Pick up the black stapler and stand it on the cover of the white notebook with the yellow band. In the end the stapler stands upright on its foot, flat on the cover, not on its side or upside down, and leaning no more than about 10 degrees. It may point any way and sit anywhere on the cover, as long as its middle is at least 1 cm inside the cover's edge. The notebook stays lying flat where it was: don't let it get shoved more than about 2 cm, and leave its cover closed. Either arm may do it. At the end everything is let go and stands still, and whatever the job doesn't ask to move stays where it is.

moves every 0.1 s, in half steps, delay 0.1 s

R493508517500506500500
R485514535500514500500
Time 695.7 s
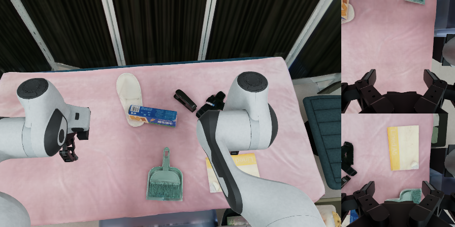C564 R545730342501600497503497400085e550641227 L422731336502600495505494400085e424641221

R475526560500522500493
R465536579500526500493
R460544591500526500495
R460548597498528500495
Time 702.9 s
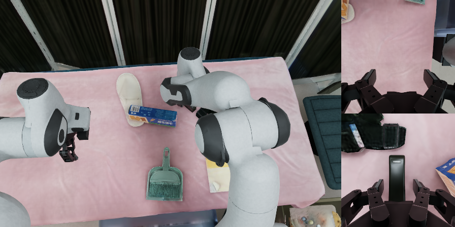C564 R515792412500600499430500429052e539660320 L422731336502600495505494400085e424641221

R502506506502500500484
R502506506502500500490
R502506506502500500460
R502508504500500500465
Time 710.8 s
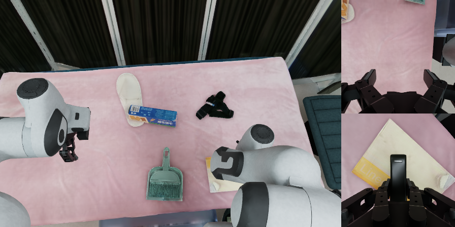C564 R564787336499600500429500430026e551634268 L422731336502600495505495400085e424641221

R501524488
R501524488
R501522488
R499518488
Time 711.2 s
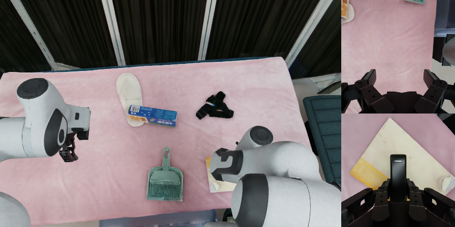C564 R565790335500600500429500429026e552635272 L422731336502600495505495400085e424641221

R499512490
R499508492
R499506492
R498504494
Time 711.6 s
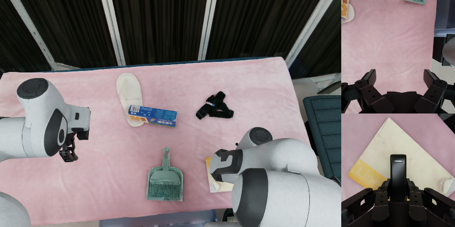C564 R565791335500600500429500429026e552635274 L422731336502600495505495400085e424641221

R498504494
R497504494
R497504494
R497504494
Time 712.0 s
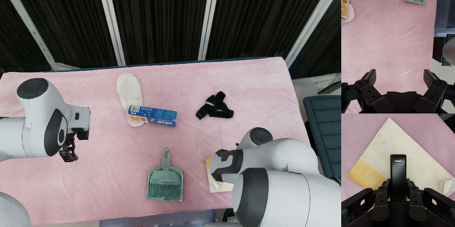C564 R565791335500600500430500429026e552635274 L422731336502600495505495400085e424641221

R497504494
R497502494
R497502494
R497502494498500500519
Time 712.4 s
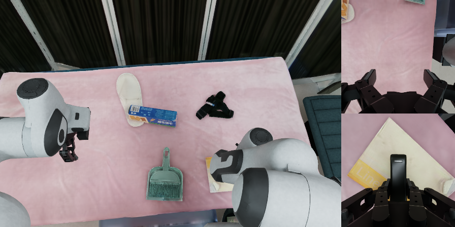C564 R565791335500600501430500429026e552635274 L422731336502600495505495400085e424641221

R497502494498500500519
R497500494498500500539
R498498496498500500531
R500476498500500498531
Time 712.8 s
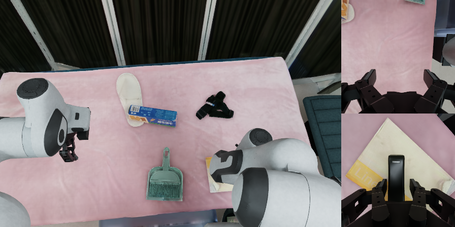C564 R565792334500600500430500429046e552635274 L422731336502600495505495400085e424641221

R500456500500500498523
R500416500500502500526
R502378498500504500517
R504368498500504500509
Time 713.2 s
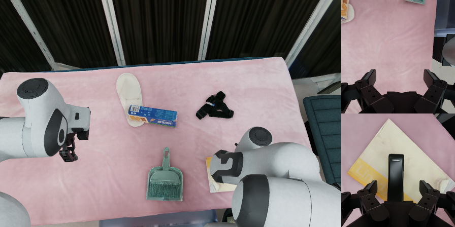C564 R564788334500600499431499427080e551635268 L422731336502600495505495400085e424641221

R506370498
R504406494
R505442490
R505470488
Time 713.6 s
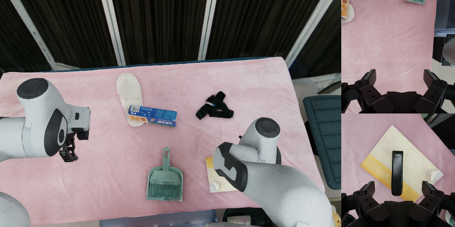C564 R564773336499600501431500427085e549635248 L422731336502600495505495400085e424641221

R505486486496504498500
R505492486496504498500
R507492489496504498500
R505490490
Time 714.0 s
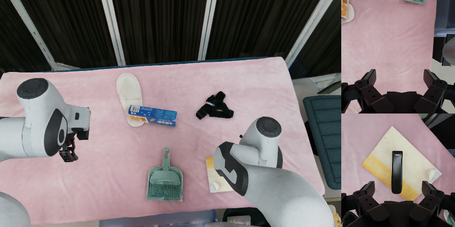C564 R564771335499600501431500428085e548635245 L422731336502600495505495400085e424641221

R502490494
R500492498
R500496500
hold
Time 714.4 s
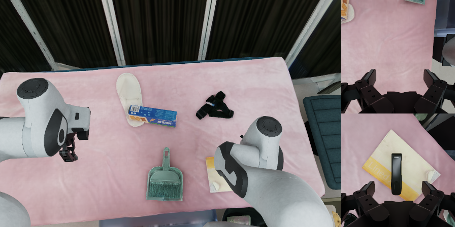C564 R565770334500600500430500429085e547636243 L422731336502600495505495400085e424641221

hold
hold
hold
hold
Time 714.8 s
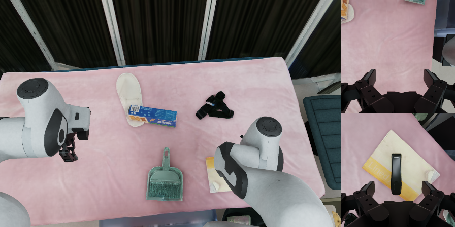C564 R565770334500600500430500429085e547636242 L422731336502600495505495400085e424641221

hold
hold
hold
hold
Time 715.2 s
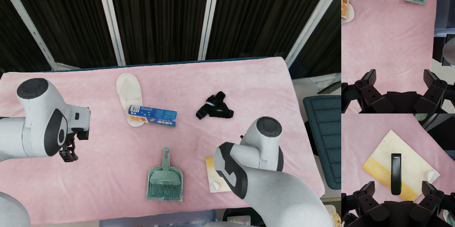C564 R565770334500600500430500429085e547636242 L422731336502600495505495400085e424641221

hold
hold
hold
hold
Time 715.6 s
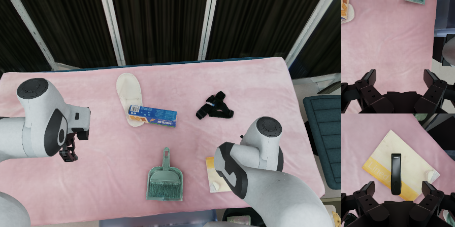C564 R565770334500600500430500429085e547636242 L422731336502600495505495400085e424641221

hold
hold
hold
hold
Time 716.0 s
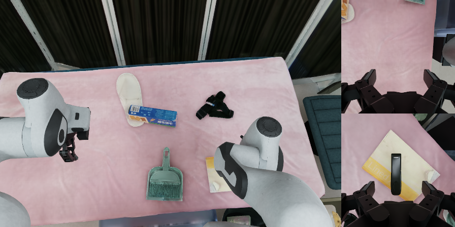C564 R565770334500600500430500429085e547636242 L422731336502600495505495400085e424641221

done
